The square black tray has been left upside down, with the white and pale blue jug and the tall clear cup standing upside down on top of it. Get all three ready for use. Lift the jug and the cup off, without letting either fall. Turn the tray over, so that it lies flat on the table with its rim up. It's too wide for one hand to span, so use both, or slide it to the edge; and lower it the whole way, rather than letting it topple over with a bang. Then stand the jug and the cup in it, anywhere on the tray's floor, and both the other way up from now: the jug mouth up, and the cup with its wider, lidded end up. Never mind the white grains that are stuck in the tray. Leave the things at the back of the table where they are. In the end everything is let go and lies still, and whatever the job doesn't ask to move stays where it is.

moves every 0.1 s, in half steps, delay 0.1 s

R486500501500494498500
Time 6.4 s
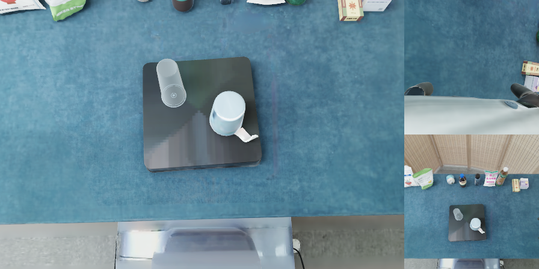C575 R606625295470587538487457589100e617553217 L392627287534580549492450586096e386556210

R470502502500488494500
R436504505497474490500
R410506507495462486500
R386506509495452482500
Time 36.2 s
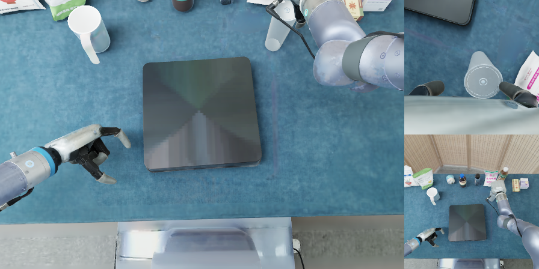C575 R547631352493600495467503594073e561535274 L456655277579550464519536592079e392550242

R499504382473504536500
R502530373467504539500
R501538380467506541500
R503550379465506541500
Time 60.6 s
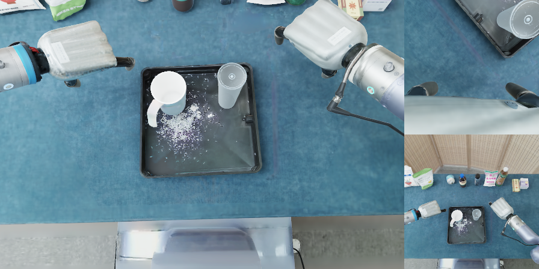C575 R546620319500600500424500564089e593526254 L452629315500600500594500534089e403532255

done
